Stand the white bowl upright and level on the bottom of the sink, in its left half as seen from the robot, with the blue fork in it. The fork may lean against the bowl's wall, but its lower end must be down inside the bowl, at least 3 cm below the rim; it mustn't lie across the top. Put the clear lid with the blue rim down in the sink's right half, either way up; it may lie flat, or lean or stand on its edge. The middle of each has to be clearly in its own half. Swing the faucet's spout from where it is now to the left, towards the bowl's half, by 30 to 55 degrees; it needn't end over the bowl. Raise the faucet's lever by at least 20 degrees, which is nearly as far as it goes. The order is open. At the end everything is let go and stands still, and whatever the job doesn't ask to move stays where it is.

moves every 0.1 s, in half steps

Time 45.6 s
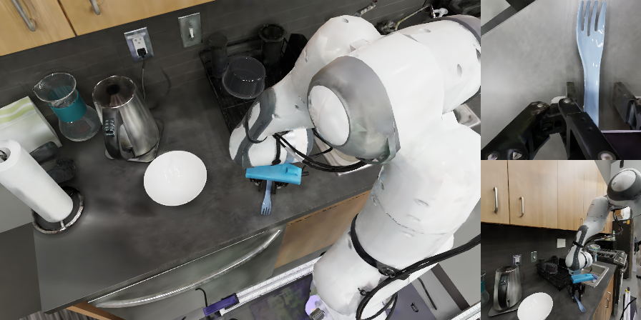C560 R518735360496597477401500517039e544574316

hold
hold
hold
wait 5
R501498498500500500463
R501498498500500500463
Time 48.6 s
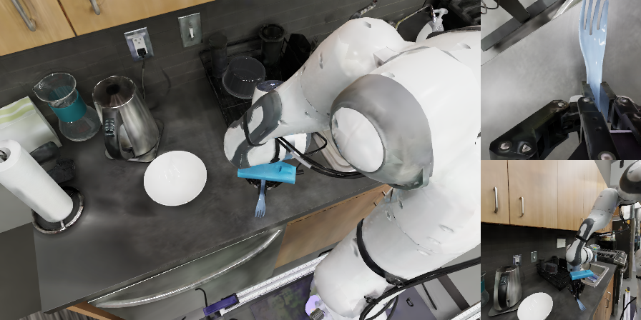C560 R512725353497596474401501516014e549571305

R408396449509498504490
R400402457510494503490
R385418486519482504490
R371432516526472505490
R359448542534462505490
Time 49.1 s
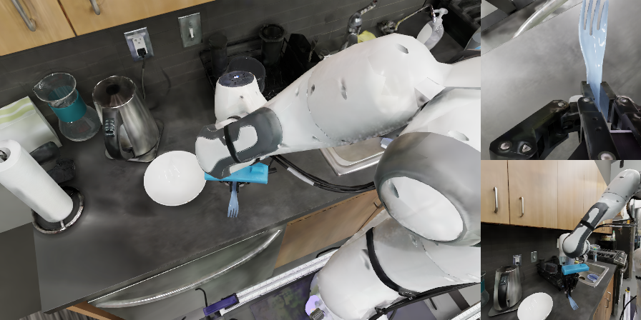C560 R492709349497598483400498505014e554568292

R348460559535456506490
R340470567537452508490
R333480572537450508490
R334486571537452508490
R337488568534454508490
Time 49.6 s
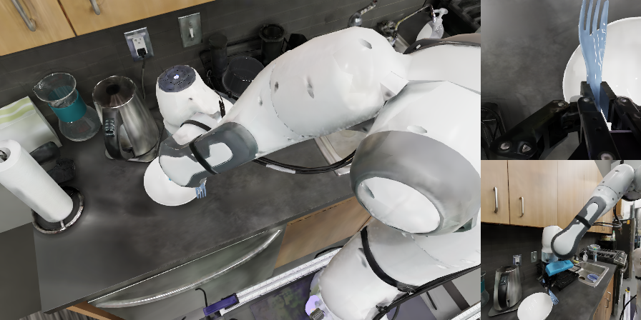C560 R466700361497600507404499473014e546570297

R360494553527462508490
R384496541520470507490
R421502526512482507490
R448504513505490506490
R465506504502496507490
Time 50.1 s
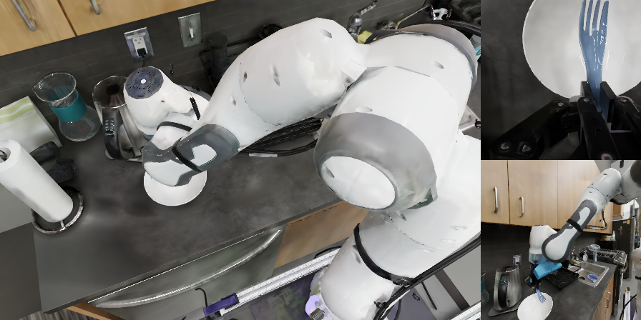C560 R452699368495598517408502460014e540572303

R474504498501496506490
R477504498501498506490
R478504496501498506490
R481504496
R487504498
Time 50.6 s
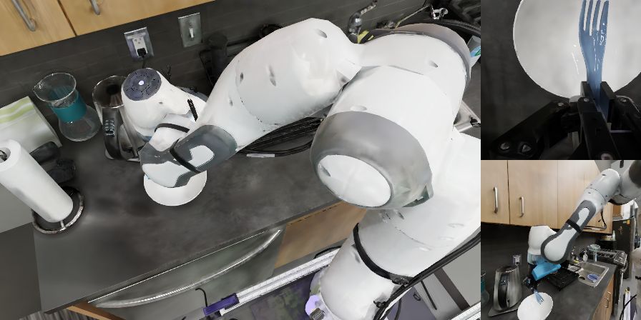C560 R449699367493598517409500459014e539572304

R494502501
hold
R502500504
hold
hold
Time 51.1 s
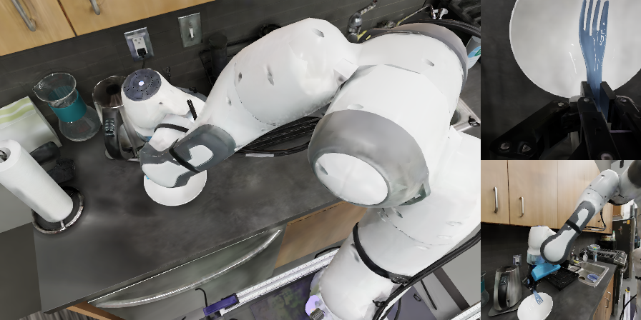C560 R449700368492598517409500459014e538573305

hold
hold
R500528503
R500556507
R498580509
R500594510
